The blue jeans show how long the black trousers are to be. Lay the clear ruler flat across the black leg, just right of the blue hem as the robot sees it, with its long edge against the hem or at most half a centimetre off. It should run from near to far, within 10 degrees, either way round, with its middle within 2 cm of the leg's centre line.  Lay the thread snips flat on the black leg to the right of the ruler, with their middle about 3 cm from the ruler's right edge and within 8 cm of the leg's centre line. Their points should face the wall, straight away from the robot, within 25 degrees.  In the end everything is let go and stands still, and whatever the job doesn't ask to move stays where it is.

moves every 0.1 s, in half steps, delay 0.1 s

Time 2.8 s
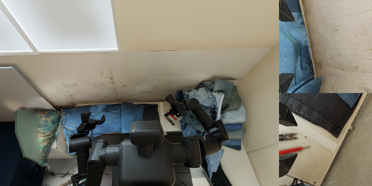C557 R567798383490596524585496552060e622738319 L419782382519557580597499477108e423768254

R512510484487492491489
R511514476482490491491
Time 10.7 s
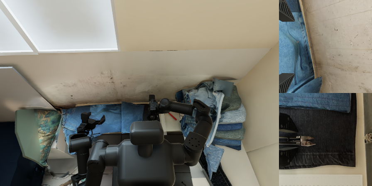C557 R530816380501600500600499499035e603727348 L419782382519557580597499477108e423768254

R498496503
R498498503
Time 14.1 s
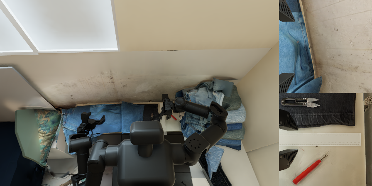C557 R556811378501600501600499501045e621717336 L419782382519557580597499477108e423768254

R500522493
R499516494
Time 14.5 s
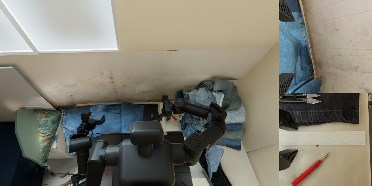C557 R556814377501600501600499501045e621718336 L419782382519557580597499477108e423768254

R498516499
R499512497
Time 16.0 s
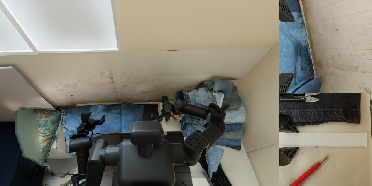C557 R556816376501600500600499501033e621719335 L419782382519557580597499477108e423768254

R465452503500500507490
R436468511502502515490
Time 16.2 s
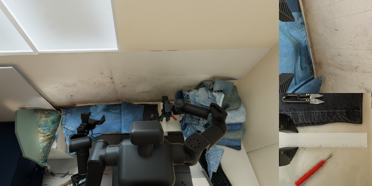C557 R554811376500600500600500500033e621718336 L419782382519557580597499477108e423768254

R444484509501502513490
R445492505502502511490
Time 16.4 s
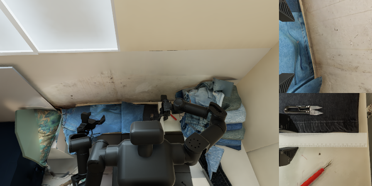C557 R548809377495600501600505499033e620718337 L419782382519557580597499477108e423768254

R430496505502504515490
R420496503501502517490
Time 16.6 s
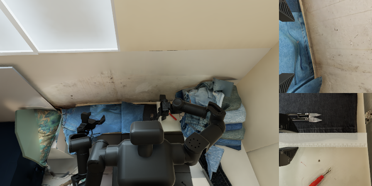C557 R542810377490599501599510498033e618719338 L419782382519557580597499477108e423768254

R423498505501504517490
R425498506499504516490e475530513
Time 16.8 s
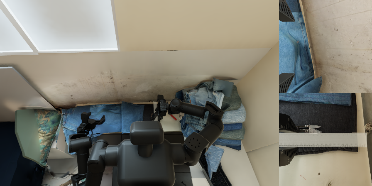C557 R534809377484599502599516497033e616721339 L419782382519557580597499477108e423768254

R435498506501502513490e477530509
R449498505501502510490
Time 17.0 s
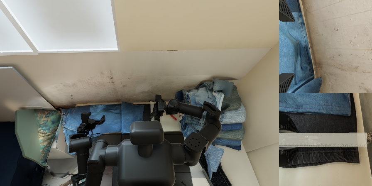C557 R528810378479598502598521496033e614724340 L419782382519557580597499477108e423768254

R460502503500502507490
R466504505500502507490
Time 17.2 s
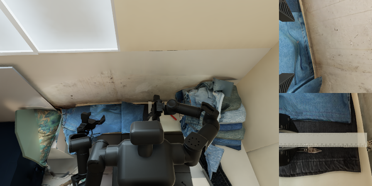C557 R524810378477597502597523495033e612725341 L419782382519557580597499477108e423768254

R469504504500502507490
R477504507
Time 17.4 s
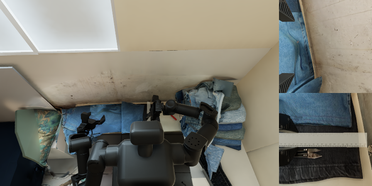C557 R521811377475597502597526494033e611726342 L419782382519557580597499477108e423768254

R482502505
R486504503
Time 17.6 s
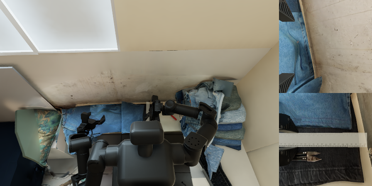C557 R519811378474597502596526494033e610727342 L419782382519557580597499477108e423768254

R491508504
R492510502
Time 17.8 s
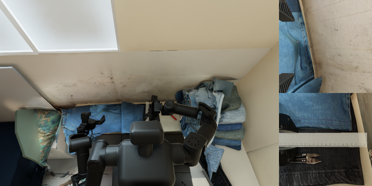C557 R519812378474597502596526494033e610728342 L419782382519557580597499477108e423768254

R492512502
R493508503
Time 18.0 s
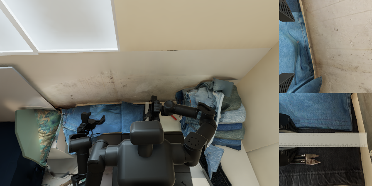C557 R518814378474597502596526494033e609728342 L419782382519557580597499477108e423768254

R496502502
hold
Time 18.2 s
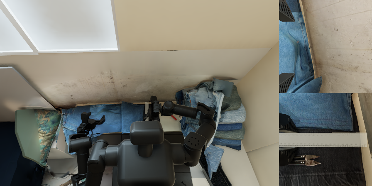C557 R518814378474597502596526494033e609729343 L419782382519557580597499477108e423768254

hold
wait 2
R499500502501500503514
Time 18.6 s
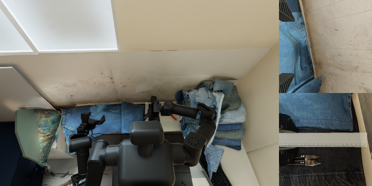C557 R518814378474596502596526494033e609729343 L419782382519557580597499477108e423768254

R499500502501500503509
R502500501500500500506
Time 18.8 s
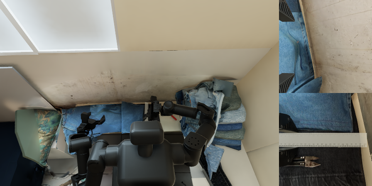C557 R517814378473596502596527494037e609729343 L419782382519557580597499477108e423768254

hold
hold
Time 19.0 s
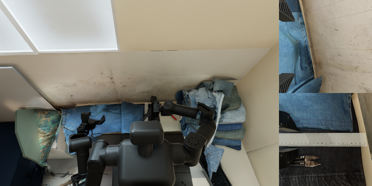C557 R517814378473596502596527494041e609729343 L419782382519557580597499477108e423768254

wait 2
R502488501
R502478501
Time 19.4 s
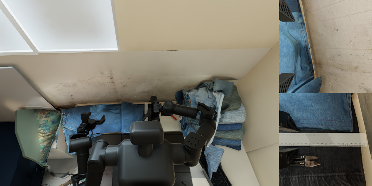C557 R518814378473596502596527494041e609728343 L419782382519557580597499477108e423768254

R500458486501500491518
R497444467501500484518
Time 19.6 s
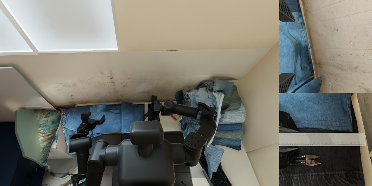C557 R519811377477597502597523493044e609727343 L419782382519557580597499477108e423768254

R485430450500498481538
R484426443499498476530
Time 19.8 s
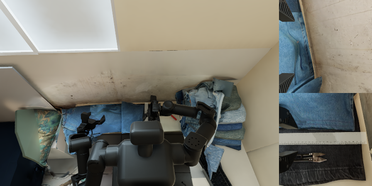C557 R519804372485599502599515493062e608726345 L419782382519557580597499477108e423768254

R480424438499496476540
R479426439499496476532
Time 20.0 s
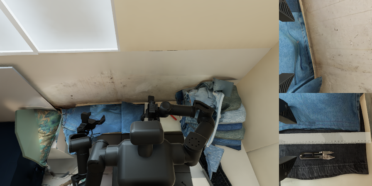C557 R518797366495600500600505493085e604725348 L419782382519557580597499477108e423768254

R485454464501498487522e467474529
R489482488501498498511e489478514
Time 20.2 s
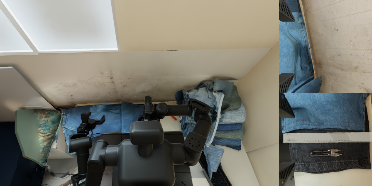C557 R516792361500600501600500494105e600724350 L419782382519557580597499477108e423768254

hold
hold
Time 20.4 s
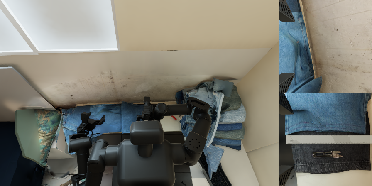C557 R516791361501600501600499494108e600722351 L419782382519557580597499477108e423768254

hold
hold
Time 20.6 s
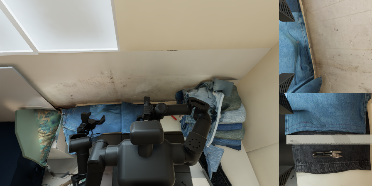C557 R516791361501600501600499494108e600722351 L419782382519557580597499477108e423768254

hold
hold
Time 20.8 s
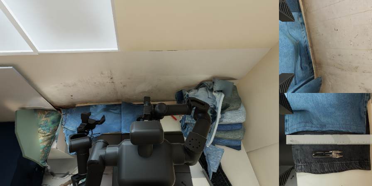C557 R516791361501600501600499494108e600722351 L419782382519557580597499477108e423768254

hold
hold
